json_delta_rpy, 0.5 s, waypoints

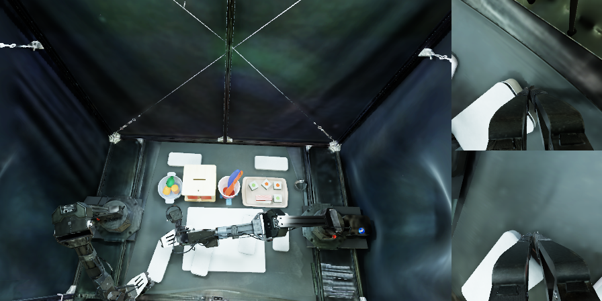R -71 238 20, 12 61 -79, 45 -74 -50, 0. L -265 280 17, 7 -50 -86, -59 67 -44, 0. Camera -212 -6 1234, 43 0 -90, 3 -100 2

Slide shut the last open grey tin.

{"right": {"position": {"x": -6.0, "y": -0.2, "z": -6.0}, "rotation": {"roll": -0.4, "pitch": 0.1, "yaw": 0.7}}, "left": {"position": {"x": -0.3, "y": -0.6, "z": 0.0}, "rotation": {"roll": 0.0, "pitch": -0.1, "yaw": 0.4}}}
